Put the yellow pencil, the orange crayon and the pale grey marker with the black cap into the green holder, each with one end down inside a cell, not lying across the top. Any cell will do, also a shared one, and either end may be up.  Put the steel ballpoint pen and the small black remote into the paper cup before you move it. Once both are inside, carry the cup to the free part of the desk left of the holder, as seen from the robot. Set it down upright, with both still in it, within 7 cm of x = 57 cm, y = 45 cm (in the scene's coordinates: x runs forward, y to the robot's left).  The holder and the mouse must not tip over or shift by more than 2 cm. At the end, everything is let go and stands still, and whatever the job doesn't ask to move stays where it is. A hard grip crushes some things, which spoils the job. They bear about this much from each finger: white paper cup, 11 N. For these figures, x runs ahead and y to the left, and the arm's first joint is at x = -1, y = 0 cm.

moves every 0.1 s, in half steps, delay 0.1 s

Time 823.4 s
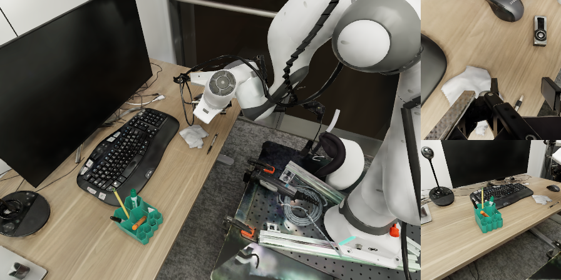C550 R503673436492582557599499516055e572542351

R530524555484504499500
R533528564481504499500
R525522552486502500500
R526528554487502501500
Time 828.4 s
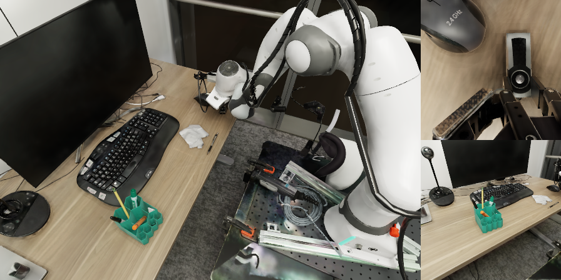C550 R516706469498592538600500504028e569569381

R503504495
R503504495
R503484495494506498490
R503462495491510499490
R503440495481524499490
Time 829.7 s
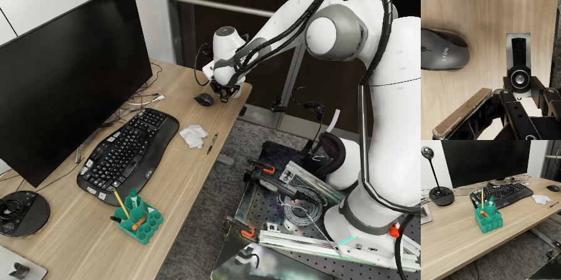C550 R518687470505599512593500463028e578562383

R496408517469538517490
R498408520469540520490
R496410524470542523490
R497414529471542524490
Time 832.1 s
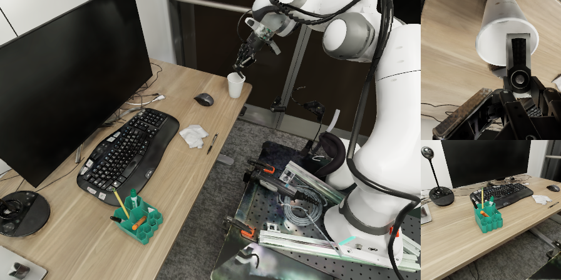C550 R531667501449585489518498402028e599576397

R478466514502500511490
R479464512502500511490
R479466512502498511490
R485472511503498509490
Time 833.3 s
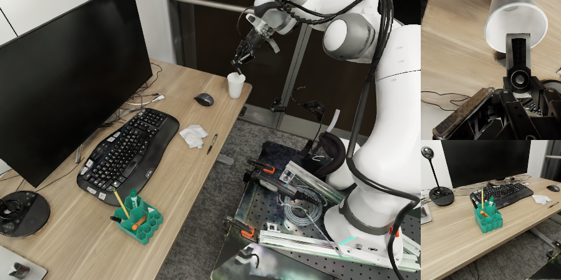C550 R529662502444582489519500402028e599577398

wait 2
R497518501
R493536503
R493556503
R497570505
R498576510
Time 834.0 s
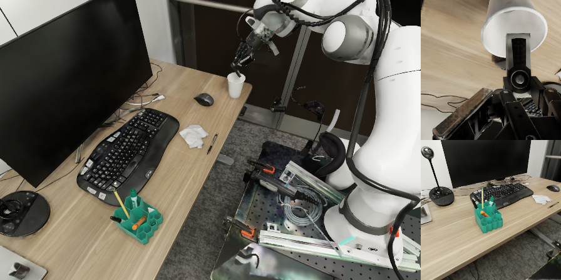C550 R529668501444582487520499402028e599580399

R498578513
R500576514
R500574514
R499566516
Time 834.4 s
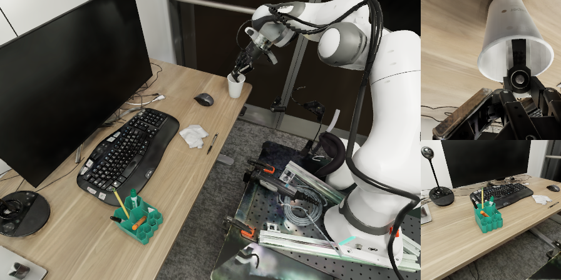C550 R529679501444582487520498402028e599585401

R499558516
R497538515
R494522515
R495508511
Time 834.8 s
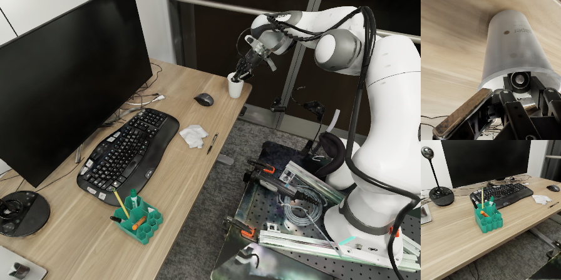C550 R530686501444582487520498402028e599589402

R498502506504504498490
R498502506504504498514
R499502504504504498510
R498502503504502498510
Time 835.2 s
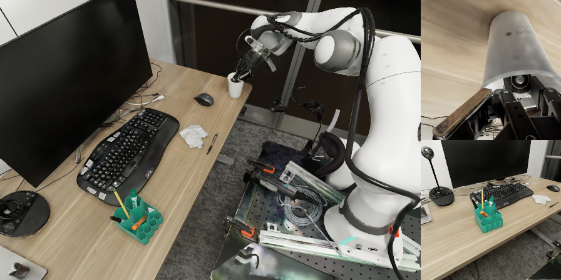C550 R530686501444582487520498402031e599590402

R498502503
R498502503
R498502503
hold
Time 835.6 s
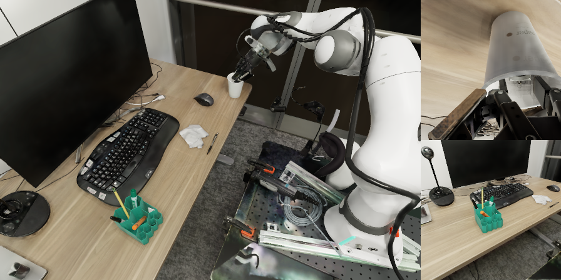C550 R530686502444582488519499402038e599590402

hold
R502504497
R505502496
R505500496
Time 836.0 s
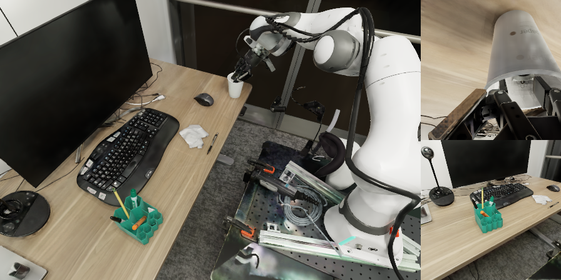C550 R529687502444582489519500402038e598589402

R508468491
R513438485500496500500
R507416449500480500500
R498406411497464501500
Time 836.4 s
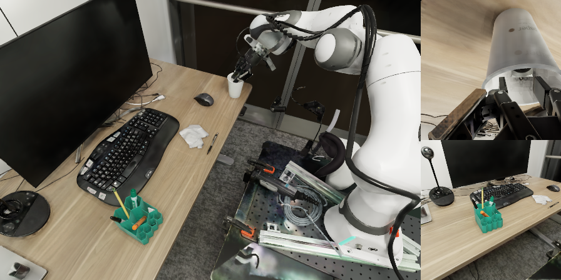C550 R529682502444582489521502402038e599585401

R489428386496456502500
R482454378494456501500
R482480378496458499500
R492494409496470499500
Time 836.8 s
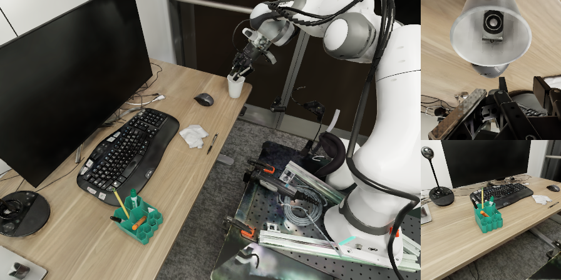C550 R525673487446581478540501408038e599576397

R493502412497470498500
R491506411497466498500
R486506400498462499500
R492502424498470499500
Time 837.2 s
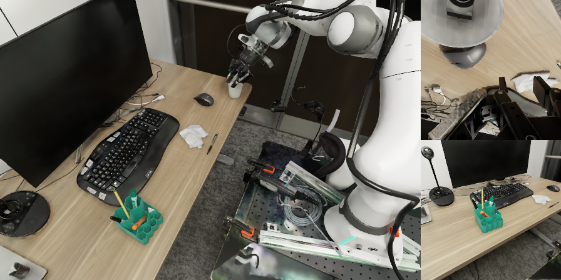C550 R522674477449581471551501414038e599571395

R490502423499470497500
R488504419499468497500
R483508408499462497500
R487504428498470496500
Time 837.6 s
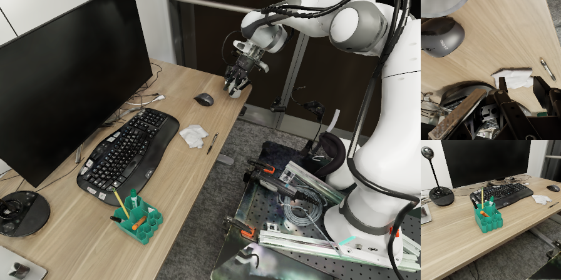C550 R519676466452580464562501422038e598569394

R485508426498468496500
R485508424499466497500
R483512415498462499500
R490508434498470499500
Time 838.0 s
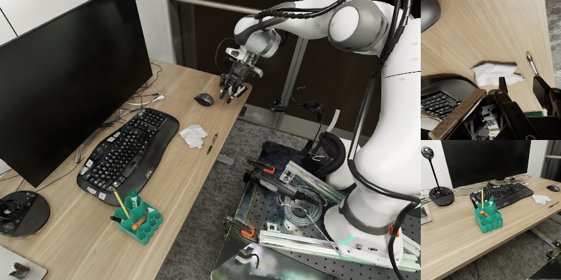C550 R515679455458580457573501431038e596568393

R489510432499470497500
R489512429499468497500
R485514424499464497500
R487510438499470497500
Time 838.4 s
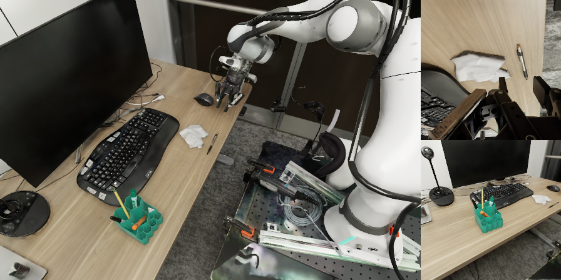C550 R512683442465579450583501444038e593567392

R490514447499472497500
R496516461499476497500
R498516467498478499500
R498516474498480499500
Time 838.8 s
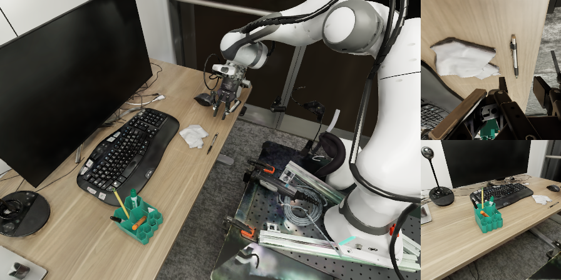C550 R510686435471580447588500453038e591567391

R496516481498482499500
R494516484498484499500
R493516485498486499500
R494514488498486499500
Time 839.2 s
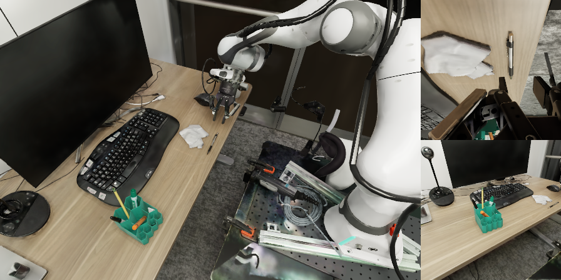C550 R509688431474580445591500458038e590568391

R494514488498486499500
R494512491497486501500
R495508494497490501500
R496506499498492499500
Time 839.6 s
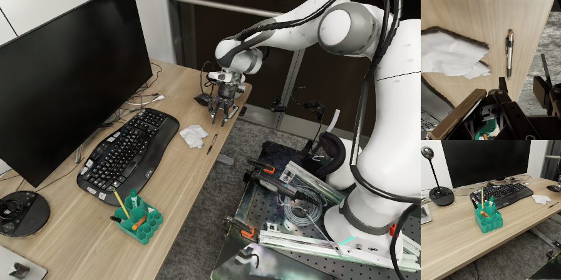C550 R509690429476580444592500461038e589569391

R498504503498494499500
R498502503498494499500
R497502505498494499500
R497502505498494499500
R495500507
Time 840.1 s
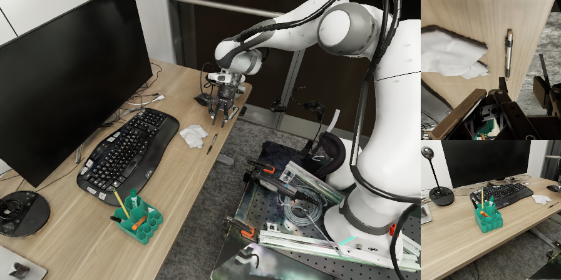C550 R509690428478580444593500464038e588569392

R495500507
R497500508
R498500506
hold
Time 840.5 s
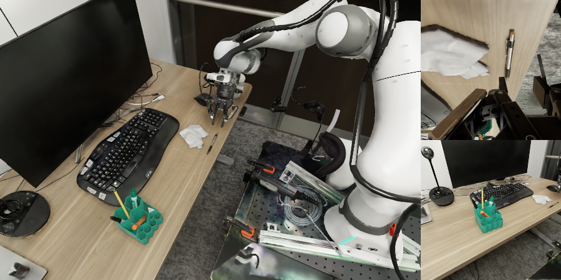C550 R508690429479579443594500465038e588571392

hold
hold
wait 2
R490526493500496500492
R480552491500490500492
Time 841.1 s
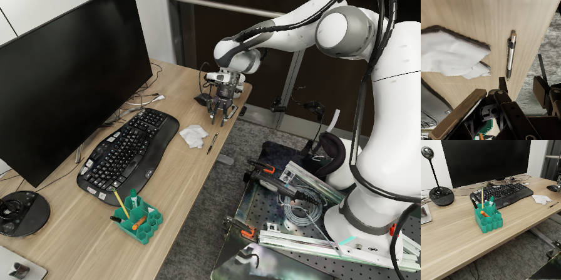C550 R508691430479579443594500465035e588573393

R477572491500488500494
R476584496500488500500
R480576501502492501500
R488564506503494502500
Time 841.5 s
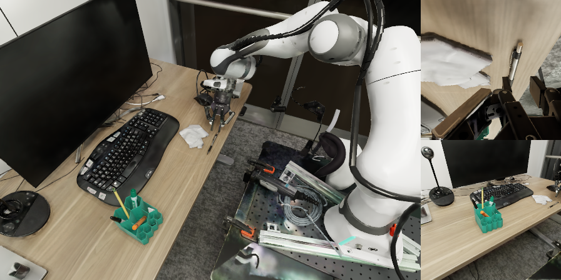C550 R506700427482578440595499469030e586578395

R495544511
R499528512506496502500
R500520510506496502500
R500516507508496503500
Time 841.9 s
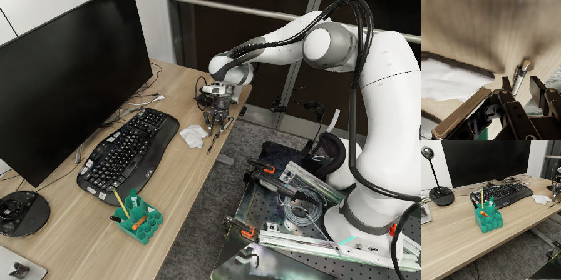C550 R506705427482578439595498470030e585583396

R500516507508496503500
R500518507508496503500
R500516507506496502470
R499516504506496502470
